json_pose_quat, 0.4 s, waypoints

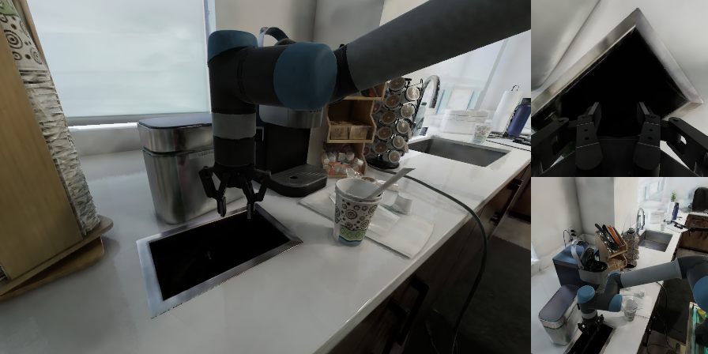R 614 318 66, 1 0 -100, -64 -77 0, 45. Camera 279 493 305, 74 -54 -40, -58 -81 3
{"arm": {"position": [0.614, 0.318, 0.066], "rotation": [0.001, -0.940, 0.342, -0.003], "gripper": 0.045}}

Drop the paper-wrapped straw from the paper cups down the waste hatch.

{"arm": {"position": [0.534, 0.226, 0.167], "rotation": [0.000, -0.956, 0.294, -0.002]}}
